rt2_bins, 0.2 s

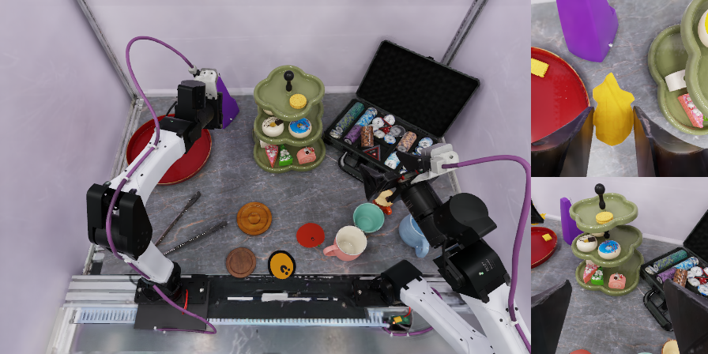R 200 -214 378, 93 37 4, 37 -93 -4, 87. L 463 192 222, 84 -13 -53, -15 -99 2, 34. Camera -163 5 954, 49 4 -87, 2 -100 -3

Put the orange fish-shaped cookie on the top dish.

0 128 128 128 128 128 128 0 128 114 140 129 126 101 194
